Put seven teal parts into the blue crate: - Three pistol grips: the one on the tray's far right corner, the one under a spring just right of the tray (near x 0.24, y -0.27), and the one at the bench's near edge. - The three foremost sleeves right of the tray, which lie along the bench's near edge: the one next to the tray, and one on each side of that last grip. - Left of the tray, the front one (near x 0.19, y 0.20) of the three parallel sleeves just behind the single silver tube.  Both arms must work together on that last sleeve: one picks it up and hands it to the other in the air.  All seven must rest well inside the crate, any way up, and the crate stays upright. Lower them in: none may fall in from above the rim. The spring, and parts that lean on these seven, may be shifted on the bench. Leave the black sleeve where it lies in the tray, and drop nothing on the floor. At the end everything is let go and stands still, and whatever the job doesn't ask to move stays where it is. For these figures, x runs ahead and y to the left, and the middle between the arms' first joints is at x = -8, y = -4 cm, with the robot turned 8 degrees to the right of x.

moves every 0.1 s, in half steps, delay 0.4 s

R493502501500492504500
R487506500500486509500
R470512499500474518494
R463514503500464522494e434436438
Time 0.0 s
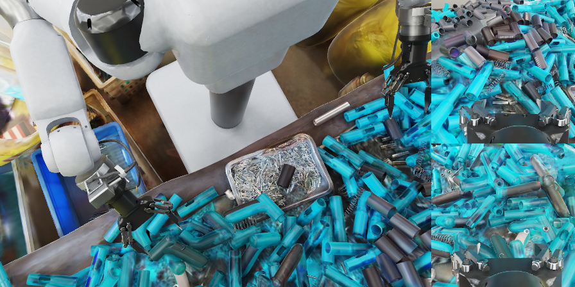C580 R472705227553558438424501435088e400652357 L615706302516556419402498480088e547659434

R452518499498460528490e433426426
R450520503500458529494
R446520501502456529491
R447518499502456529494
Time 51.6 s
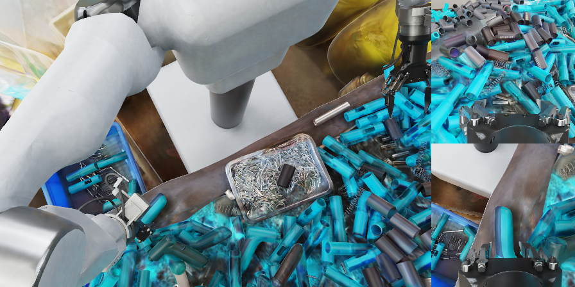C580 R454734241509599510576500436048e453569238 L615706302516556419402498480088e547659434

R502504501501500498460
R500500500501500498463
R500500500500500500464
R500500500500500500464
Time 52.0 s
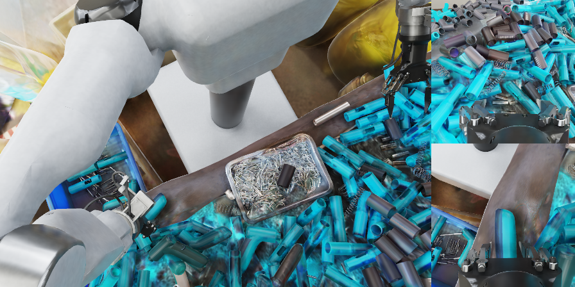C580 R455741242509599510577500436037e451575235 L615706302516556419402498480088e547659434

hold
R500484500
R500470500
R497450505
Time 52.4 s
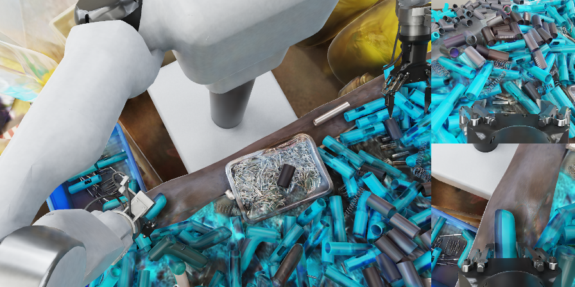C580 R455741242509599511577500436037e451574235 L615706302516556419402498480088e547659434

R492438512
R491448514e486450538
R492462516e485464531
R498482513
R499494506
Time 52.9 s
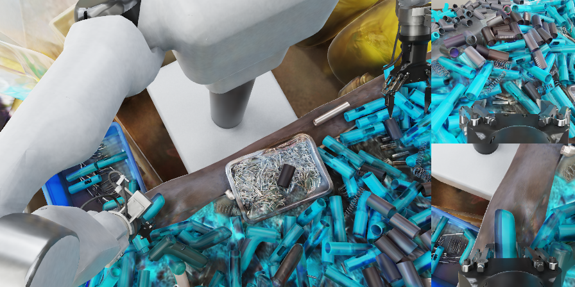C580 R454730243509599511577500436037e450567240 L615706302516556419402498480088e547659434

hold
hold
R480498508500502500490
R462498515500506500490
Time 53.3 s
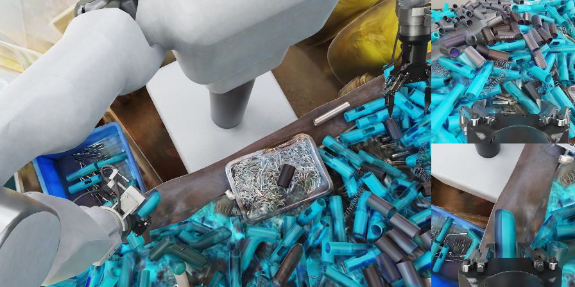C580 R453727244509599511576500435037e449562244 L615706302516556419402498480088e547659434

R430500527500512500490
R407500533500516500490
R385500541502520501490
R380500538500520500490e433510519
R374506538500520500490e430518518
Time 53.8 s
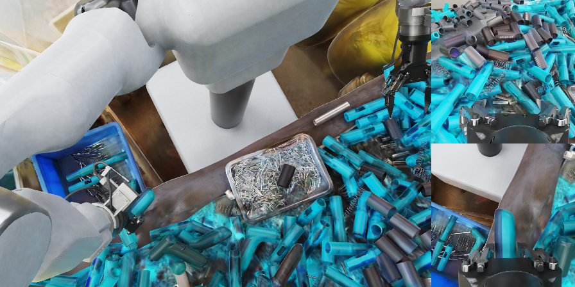C580 R445727247510599510574499433037e445562245 L615706302516556419402498480088e547659434

R376510537500520500490
R380534525499522502490
R388560518499522502490
R412590507501520503490
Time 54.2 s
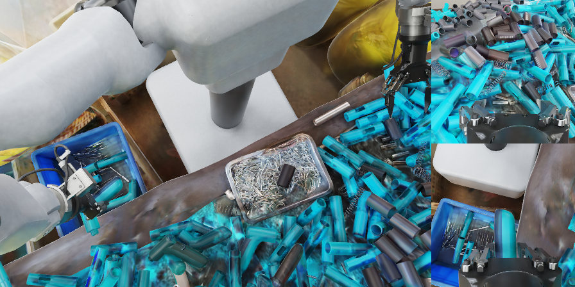C580 R422727256512599509564499423037e433566247 L615706302516556419402498480088e547659434

R432608494501518503490
R456618481498516499490
R464622478497516501490
R473626478497514501490
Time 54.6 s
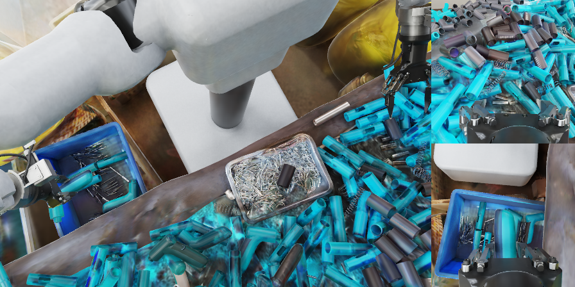C580 R400739261512599508551501414037e417579249 L615706302516556419402498480088e547659434

R479626479497510501490
R484626483497506501490
R489626481497506501490
R493624481496504500490
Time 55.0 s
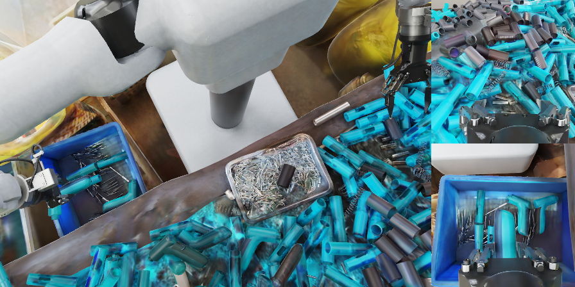C580 R393765258513599507542501409037e398602259 L615706302516556419402498480088e547659434

R497620479496504500490
R497602483
R495584487
R491564491
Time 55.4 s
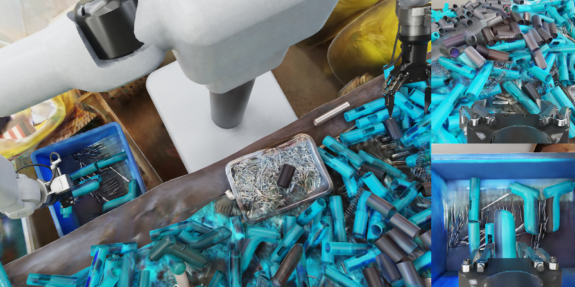C580 R391791258513599507540501408037e385629279 L615706302516556419402498480088e547659434

R494550495e525562518
R494526495500500500516e515536514
R498510495498502499516
R494502495497500501514
